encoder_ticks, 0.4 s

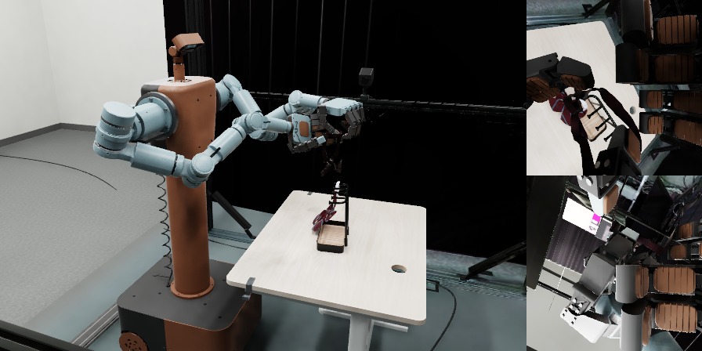R joints 156 -122 35 56 19 -42 87, 560 65 372, 88 -41 25, -40 -91 -9, 86, tips -71 -61 116, -102 -167 116, -72 -167 115, -14 -82 62, 5 -92 54. L joints -135 -111 -93 78 -19 -41 -142, 615 58 375, 4 -3 -100, 99 -9 5, 14, tips -69 83 98, -68 106 103, -46 117 103, -12 82 61, 8 92 53. Camera 851 -1410 766, -32 88 -34, 94 34 0
3818,662,2445,2691,2267,1569,3036,86,-71,-61,116,-102,-167,116,-72,-167,115,-14,-82,62,5,-92,54,508,785,993,2937,1833,1578,433,14,-69,83,98,-68,106,103,-46,117,103,-12,82,61,8,92,53

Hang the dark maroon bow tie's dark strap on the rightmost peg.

3818,662,2445,2691,2267,1569,3036,77,-71,-61,116,-103,-167,116,-72,-167,115,-14,-82,62,5,-92,53,501,783,991,2940,1839,1570,430,36,-71,79,103,-74,119,110,-51,130,109,-12,82,60,8,92,53
